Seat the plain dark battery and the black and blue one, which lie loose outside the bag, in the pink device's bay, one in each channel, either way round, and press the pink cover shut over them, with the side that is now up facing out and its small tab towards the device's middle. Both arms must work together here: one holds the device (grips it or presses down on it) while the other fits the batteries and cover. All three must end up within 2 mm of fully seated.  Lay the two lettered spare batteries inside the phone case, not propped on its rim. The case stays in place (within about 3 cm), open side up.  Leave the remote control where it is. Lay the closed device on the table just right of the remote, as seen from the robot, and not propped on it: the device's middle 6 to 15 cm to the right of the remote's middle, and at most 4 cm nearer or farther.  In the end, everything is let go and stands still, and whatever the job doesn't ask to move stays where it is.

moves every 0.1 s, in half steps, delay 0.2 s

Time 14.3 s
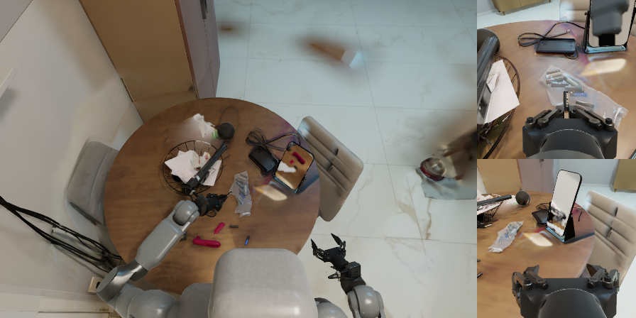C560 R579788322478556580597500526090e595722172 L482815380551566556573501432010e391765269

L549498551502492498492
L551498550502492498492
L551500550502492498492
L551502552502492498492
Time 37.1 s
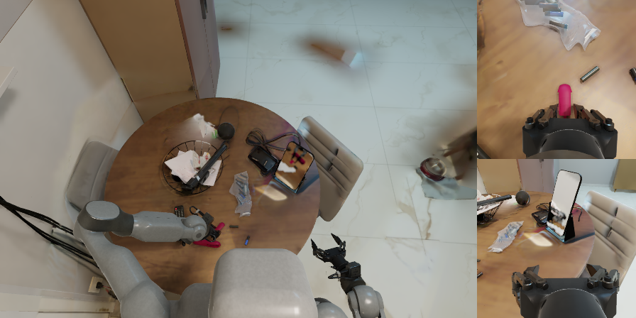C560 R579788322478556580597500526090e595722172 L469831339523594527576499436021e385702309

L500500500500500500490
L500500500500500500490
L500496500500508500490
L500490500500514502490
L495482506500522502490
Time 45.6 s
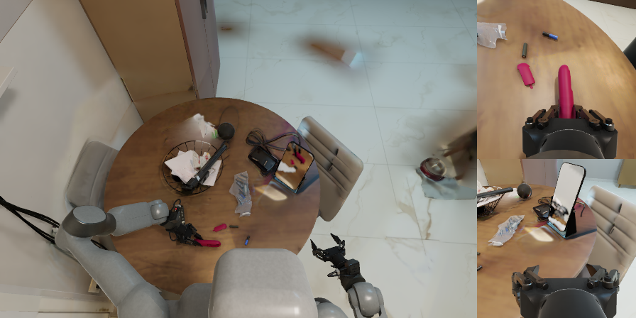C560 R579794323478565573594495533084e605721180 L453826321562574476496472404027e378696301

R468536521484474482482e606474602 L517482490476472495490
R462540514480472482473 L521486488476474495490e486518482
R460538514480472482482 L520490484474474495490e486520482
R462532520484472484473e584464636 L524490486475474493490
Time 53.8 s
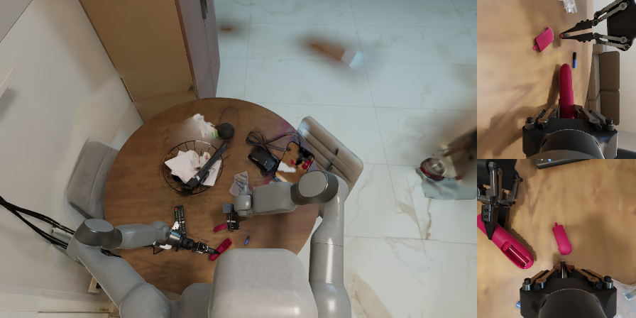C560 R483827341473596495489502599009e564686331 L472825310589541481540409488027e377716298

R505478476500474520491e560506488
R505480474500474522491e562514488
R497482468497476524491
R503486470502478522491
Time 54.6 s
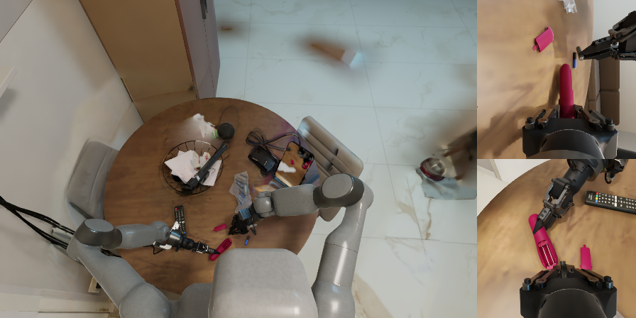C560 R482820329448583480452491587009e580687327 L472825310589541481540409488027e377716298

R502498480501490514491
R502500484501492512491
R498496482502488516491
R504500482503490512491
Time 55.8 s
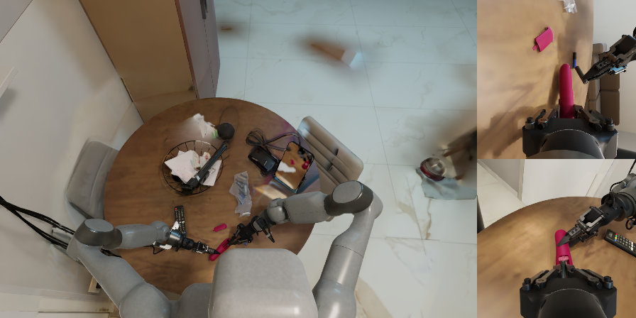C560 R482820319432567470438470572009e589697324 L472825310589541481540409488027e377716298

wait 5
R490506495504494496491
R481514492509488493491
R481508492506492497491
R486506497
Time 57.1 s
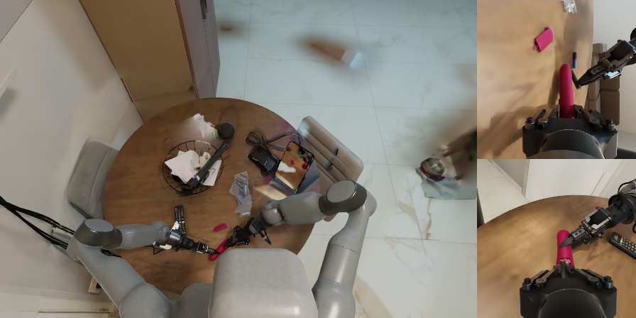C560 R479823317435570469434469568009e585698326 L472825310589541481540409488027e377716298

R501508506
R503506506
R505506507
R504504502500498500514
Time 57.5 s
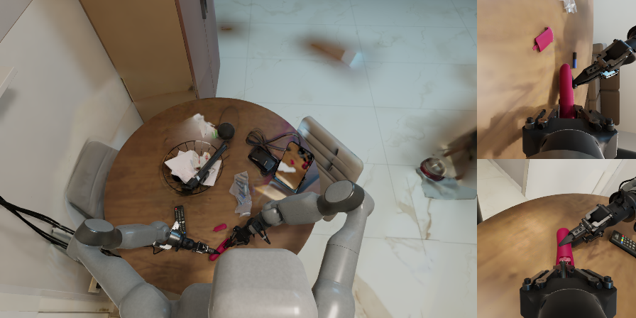C560 R479824318435570470434468568009e584699327 L472825310589541481540409488027e377716298

R504504502500500498505
R504504502
R504506496
R504504496
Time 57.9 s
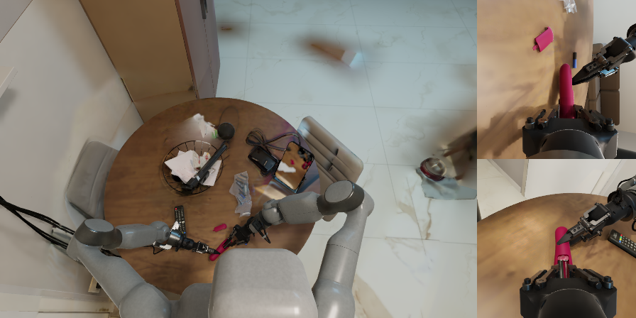C560 R478824318435569470435468569014e584700327 L472825310589541481540409488027e377716298

R504504496
R504504498
R508500501
R510494503
R510496503500500500487
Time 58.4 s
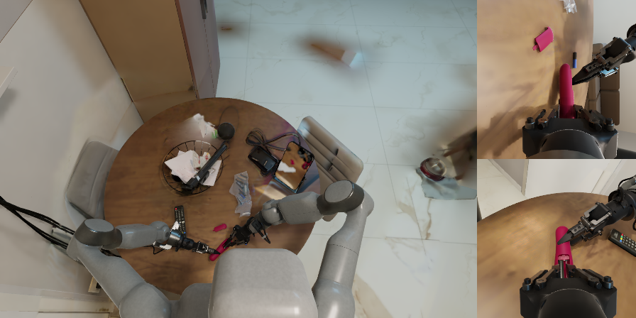C560 R479824318435570470434468568013e584699327 L472825310589541481540409488027e377716298

R508500505500500500487
R497496508500500502493
R493494507
R491494505
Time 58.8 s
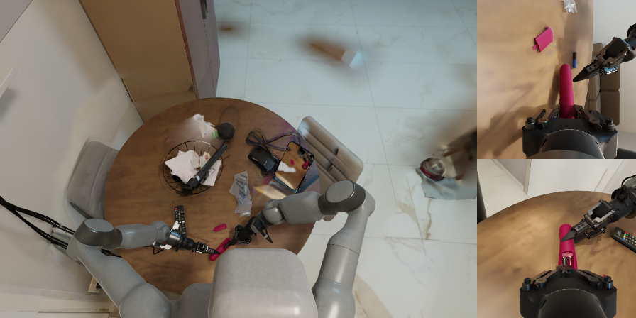C560 R481825318436571469433470568000e585699326 L472825310589541481540409488027e377716298

R491494505
R491494505
R491494505
R494494503
R496496502
hold
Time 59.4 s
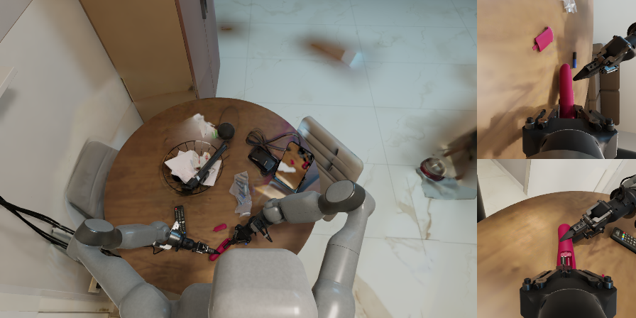C560 R481824319436570469433469568000e585699326 L472825310589541481540409488027e377716298

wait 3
R500504502
R500506502
R498510502
R496512500
R496510500
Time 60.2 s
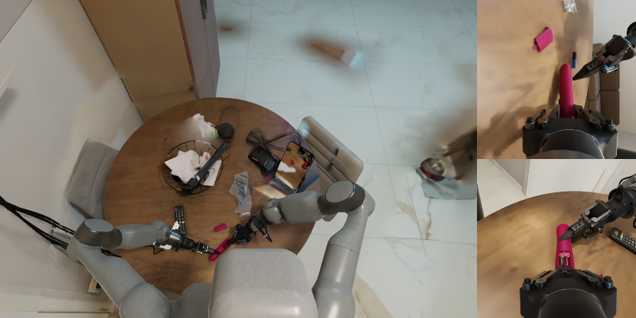C560 R480825319435570469434469568000e584699327 L472825310589541481540409488027e377716298

R498510500
R500510502
R498508500
R498510500
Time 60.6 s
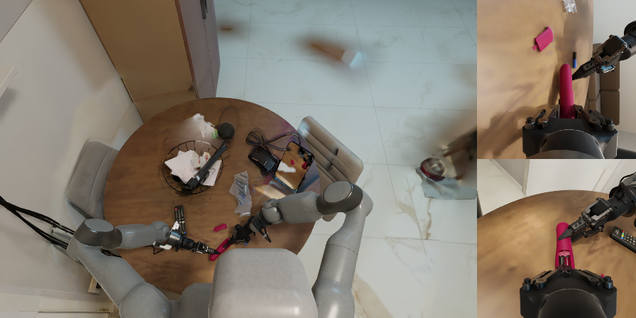C560 R479826319435570469434469568000e584701327 L472825310589541481540409488027e377716298

R500500500
R500500500
hold
hold
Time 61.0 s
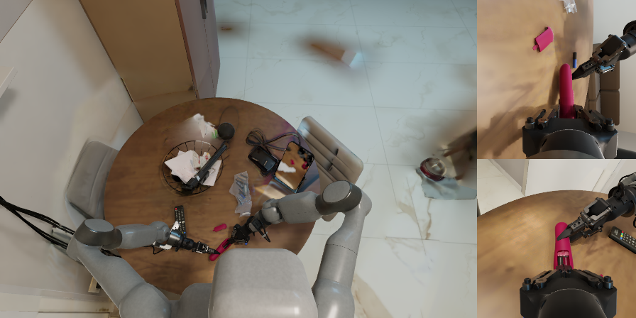C560 R479826319435569469434469568000e583701327 L472825310589541481540409488027e377716298

hold
R502502504
hold
hold
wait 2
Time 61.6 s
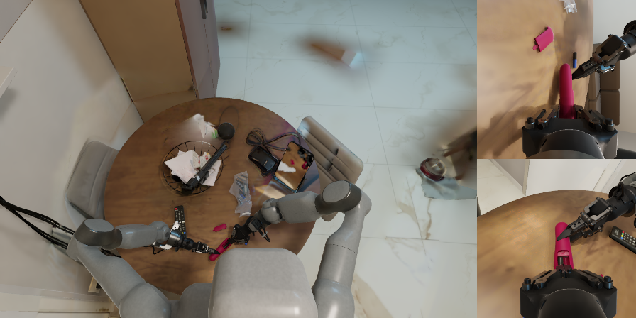C560 R479826320436570469434469568000e584699327 L472825310589541481540409488027e377716298

R508484499
R516468500
R527470507507496491514
R537482510514490479507
R539486510517486476509
R539490508517484476505
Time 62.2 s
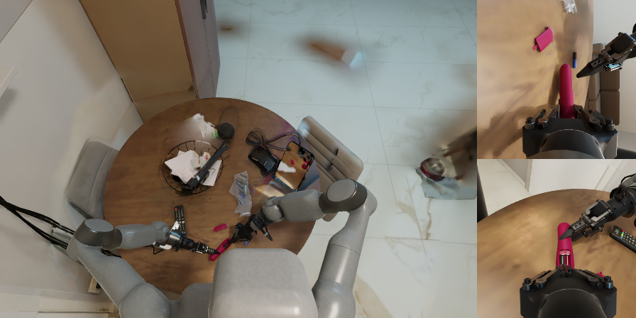C560 R485822321445578471428472563007e583692326 L472825310589541481540409488027e377716298

R539496508515484475512
R539498508515484475510
R541502510515484473510
R540504506513484475506e474476503
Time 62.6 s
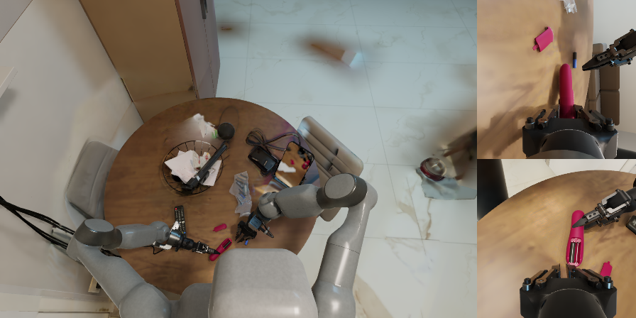C560 R493822323461588475418479554017e579683326 L472825310589541481540409488027e377716298

R520502502508490485500e492494501
R514504501505492488500
R518508502507490487500
R520508502508490485500
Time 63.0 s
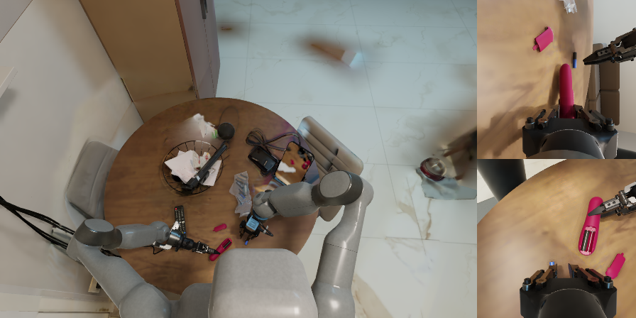C560 R499823325476595479412488546023e574679327 L472825310589541481540409488027e377716298

R514504499503492488500
R510508499503494492500e504516504
R508510503503494492500e510524505
R502512496501496494500
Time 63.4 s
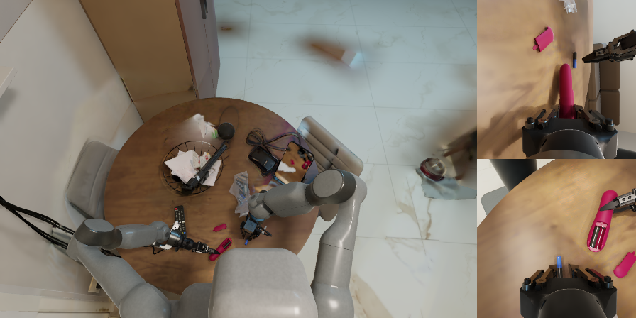C560 R503824326486597482409494540023e570678328 L472825310589541481540409488027e377716298

R502512500503496492500
R506512497503494492500
R504508496503494494500e506522505
R502506496e514522501
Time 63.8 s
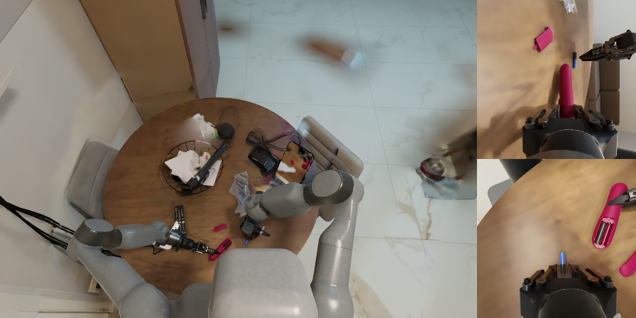C560 R504826326491598484407498537023e570681329 L472825310589541481540409488027e377716298

R495502493
hold
hold
hold
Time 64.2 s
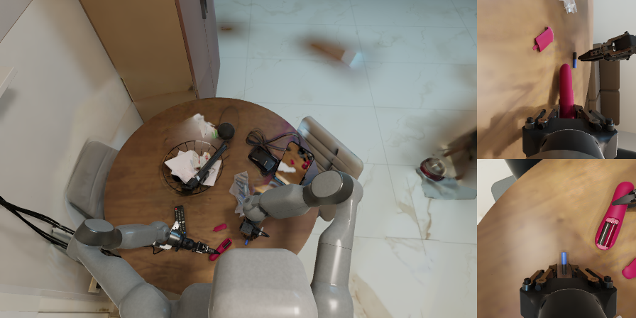C560 R505827326493599484407499536023e571683329 L472825310589541481540409488027e377716298

hold
R496502496
R493504491
R489506491
R489506489e512526503
R493504493e518526500
R495508491
R497510494
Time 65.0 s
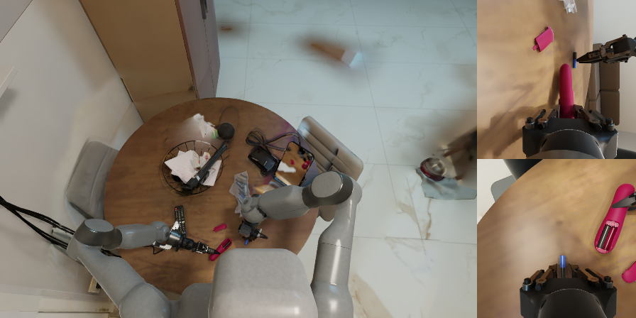C560 R503828324493599484407499536023e571686329 L472825310589541481540409488027e377716298

R497512494
R496512496e510524501
R500510498e514526499
R498510498
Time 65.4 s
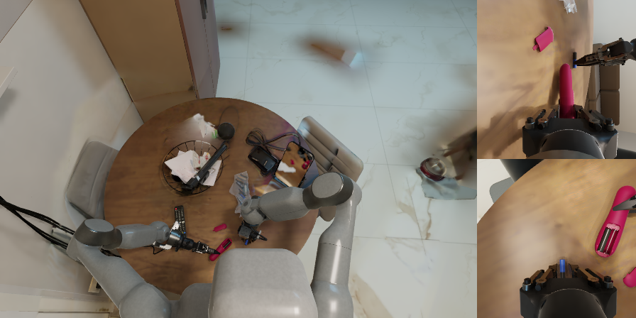C560 R503830324494599484407500536023e572689330 L472825310589541481540409488027e377716298

R500508502
R500508502
R500500500
hold
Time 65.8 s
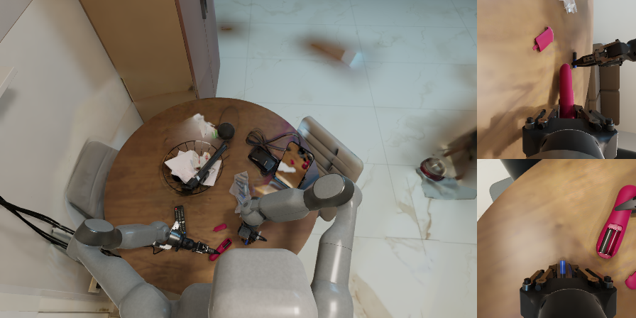C560 R502831323493598484407499536023e574691330 L472825310589541481540409488027e377716298

R500498500
hold
R500500500500500500477
R500502502500500500477
R500502502500500500486
R500502500500500500491
R500502498500500500491
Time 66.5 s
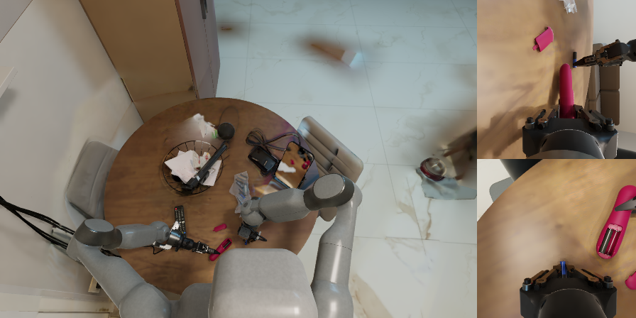C560 R502831323493598484407499536009e575691329 L472825310589541481540409488027e377716298

R500502498500500500491
R498490498497504508491
R496480498495508513491
R488468501490514521491
R474460503489516527491
R470464503489518529491
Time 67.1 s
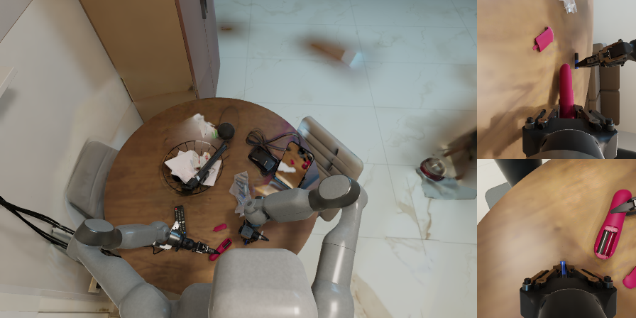C560 R500828322483597480409493540009e580692327 L472825310589541481540409488027e377716298

R464468500487518531491
R460476496483518528491
R462482500483518526491
R476490501490512517491
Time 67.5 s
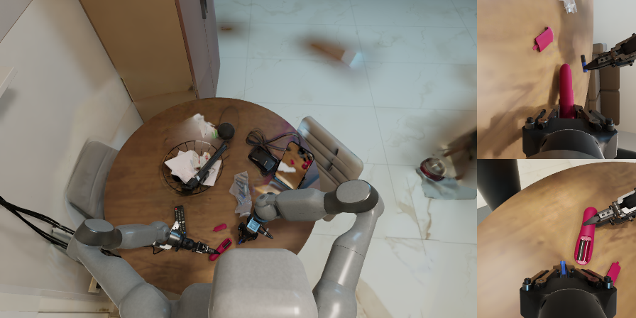C560 R492821321461588474418479552009e591695323 L472825310589541481540409488027e377716298

R482496500493510513491
R472492497490508517491
R476494499490508515491
R484496502493508511491
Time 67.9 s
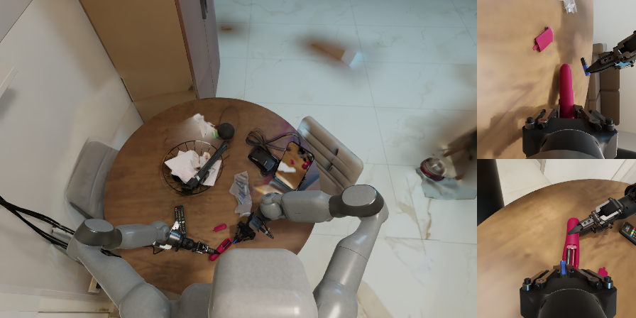C560 R487819321448580471425473560009e595699321 L472825310589541481540409488027e377716298

R486498501495506510491
R486502499495506508491
R486502499493504507491
R486500499493504509491
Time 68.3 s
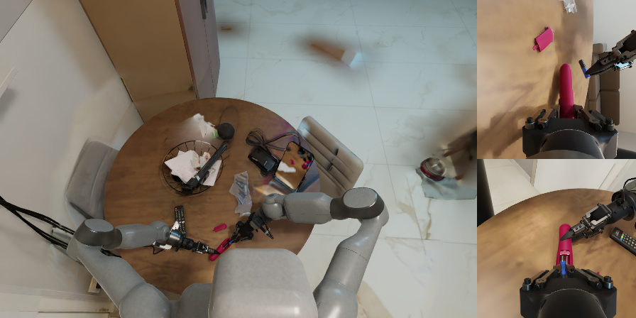C560 R483819321441575470430470565009e596703321 L472825310589541481540409488027e377716298

R488502503495504510491
R488502499495504508491
R494502501
hold
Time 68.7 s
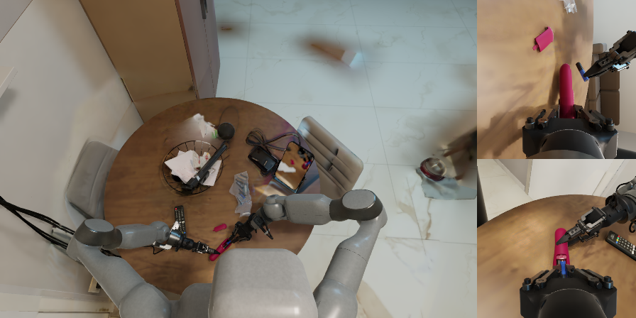C560 R481819320436570469433469568009e597706320 L472825310589541481540409488027e377716298

hold
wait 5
R491506493
R481512488
R485510488
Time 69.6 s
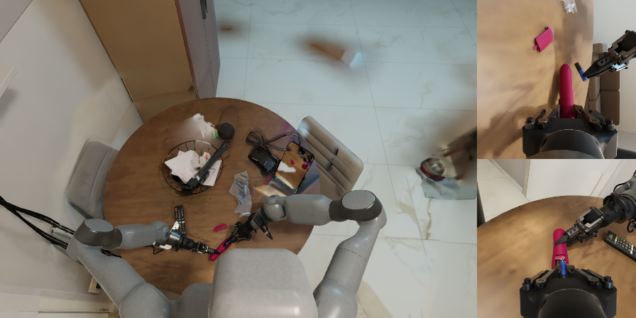C560 R480819320435570469434469568009e596707320 L472825310589541481540409488027e377716298

R491510493
R492512497
R492514497
R494514499
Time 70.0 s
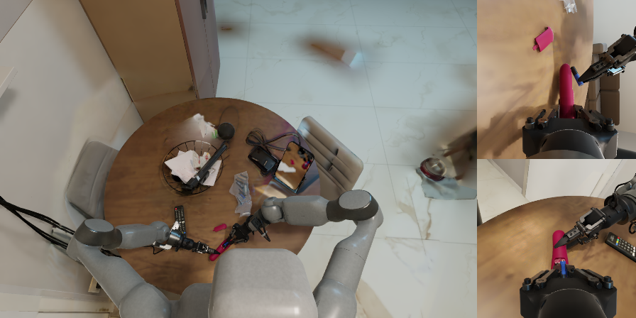C560 R477822319435569469434469568009e595709321 L472825310589541481540409488027e377716298

R500512502
R502508504
R504504504
R504504502
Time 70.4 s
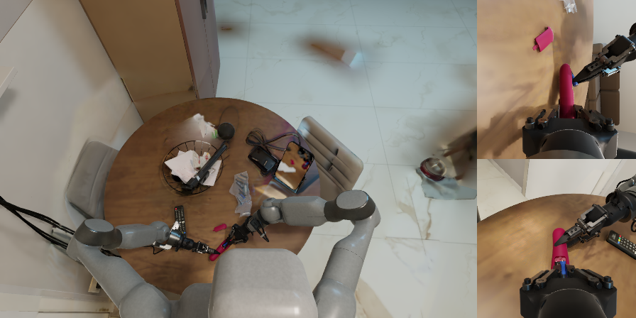C560 R477823319435570469434469568009e594710322 L472825310589541481540409488027e377716298

R504504502502500498514
R504504502502500498505
hold
hold
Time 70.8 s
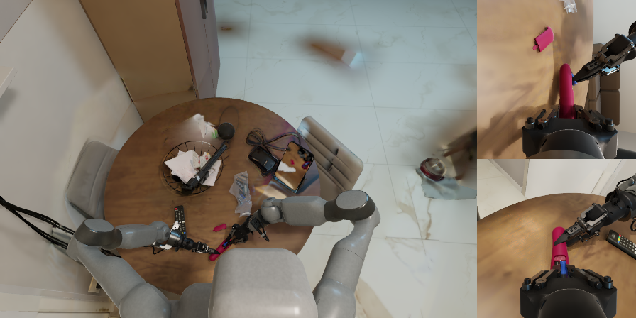C560 R478824319436570469434469568016e594710322 L472825310589542481540409488027e377716298

hold
hold
hold
R504496502
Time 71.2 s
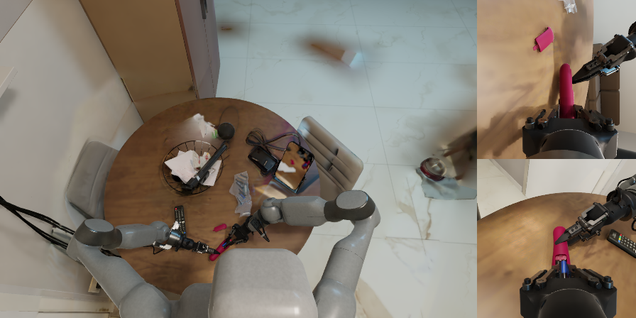C560 R478824320435570469434469568014e594710322 L472825310589542481540409488027e377716298

R508492505
R508496505500500500486
R504500502498500500486
R502502500498500500493
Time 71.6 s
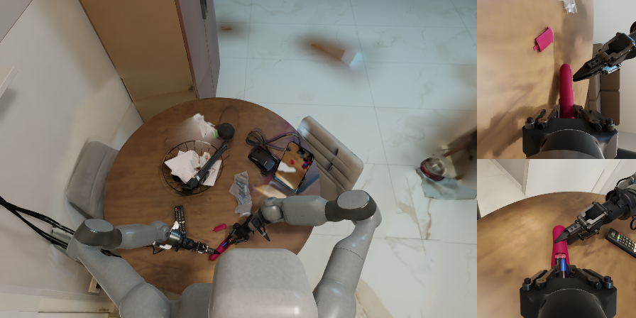C560 R479823321436570470434468568007e594710321 L472825310589542481540409488027e377716298

R500500498
R499500494
R499500494
R499500494
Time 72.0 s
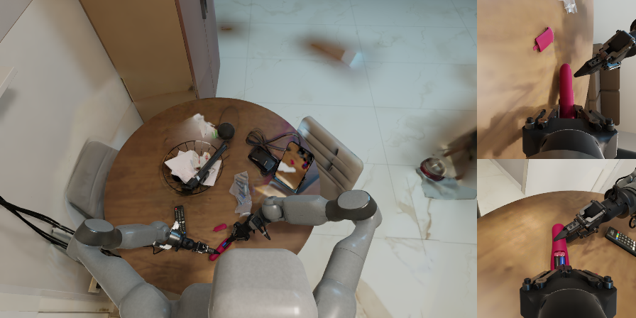C560 R479823321436570470434469568000e594710321 L472825310589542481540409488027e377716298

R501500494
R500500496
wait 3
R500504500
R498508502
R498510502
R496510502
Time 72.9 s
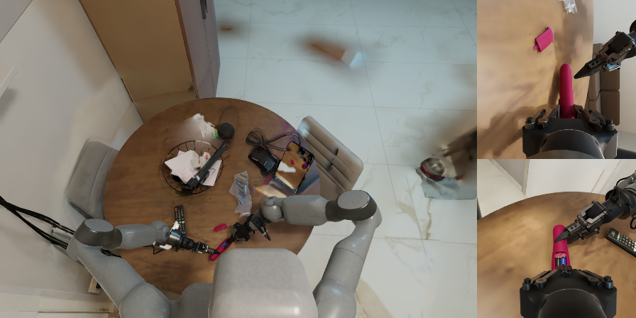C560 R479824321436570469434469568000e594710321 L472825310589542481540409488027e377716298

R496508504
R496508504
R498506504
R498506502
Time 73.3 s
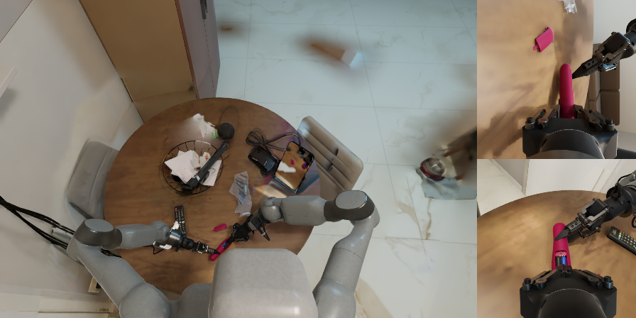C560 R478825321436570469434469568000e593711322 L472825310589542481540409488027e377716298

R496506502
R496506502
R500500500
R500500500
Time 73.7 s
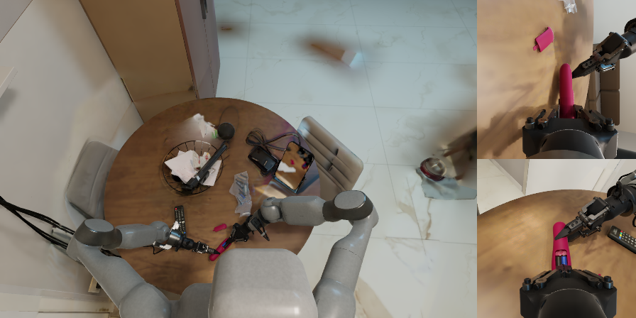C560 R478826320436570469434469568000e593712322 L472825310589542481540409488027e377716298

hold
hold
hold
R510484503
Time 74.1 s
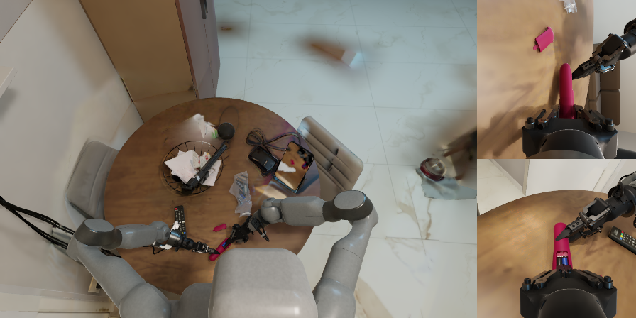C560 R478826320436570469434469568000e593711322 L472825310589542481540409488027e377716298

R516468504
R507470525497510490514
R498480542492518477509
R485484549494520477520
R480490552496520477513
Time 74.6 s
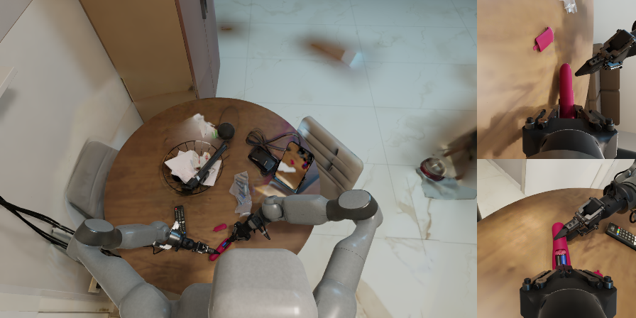C560 R480822324440574471437478574008e593707322 L472825310589542481540409488027e377716298

R485498551497522475522
R483498550498520478516
R487498529499510488510
R489502525499510490500
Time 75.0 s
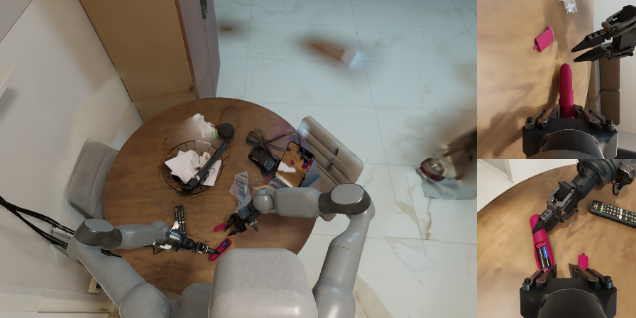C560 R478822334450584478447491585033e586703326 L472825310589542481540409488027e377716298

R493506527497514488500
R489504527499512490500
R490502521501510492500
R492504515501508492500
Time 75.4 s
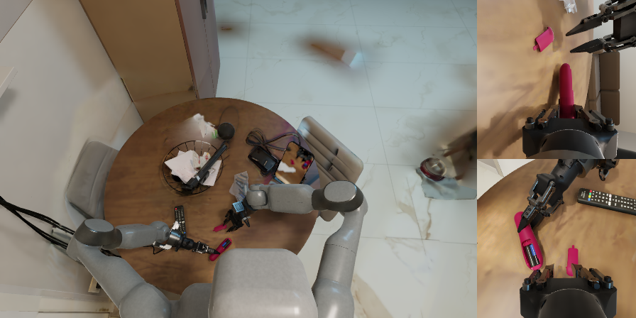C560 R477823339455587480454496589034e582703328 L472825310589542481540409488027e377716298

R493506511499506494500
R493508511500506496500
R495510510501508494500
R495510506499508494500
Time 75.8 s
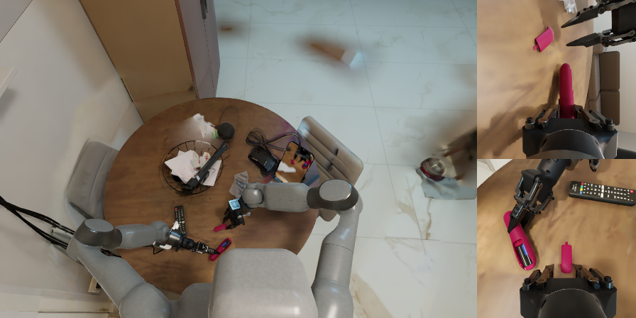C560 R476825342458589483459498591034e578703329 L472825310589542481540409488027e377716298

R493508507498506496500
R495504506
R496500502
hold
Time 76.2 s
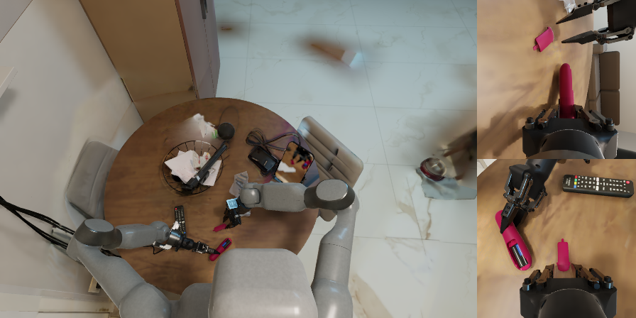C560 R476827343461591484463500593034e577704329 L472825310589542481540409488027e377716298

hold
hold
hold
hold
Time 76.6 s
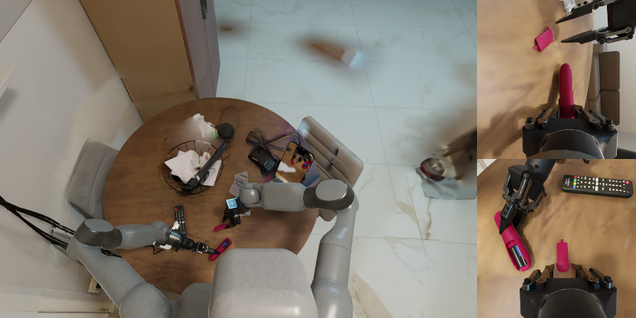C560 R476826343460590484463500593034e576704329 L472825310589542481540409488027e377716298

R498506500
R496510502
R496512502
R498512500
R500514500
R502512500
